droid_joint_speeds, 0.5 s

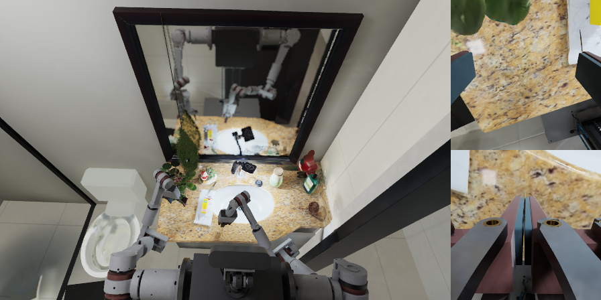R joints 127 -110 -120 -82 13 117 37, 345 57 40, 1 17 -99, 8 -98 -17, 1. L joints -113 -86 112 -122 -31 137 -28, 427 304 121, -3 -14 -99, -25 -96 14, 77. Camera -84 33 1395, 57 2 -82, 4 -100 1

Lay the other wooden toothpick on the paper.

[0.23, -0.17, -0.12, 0.51, 0.11, -0.44, 0.77, 1.00, 0.00, 0.00, 0.00, 0.00, 0.00, 0.00, 0.00, 0.00]
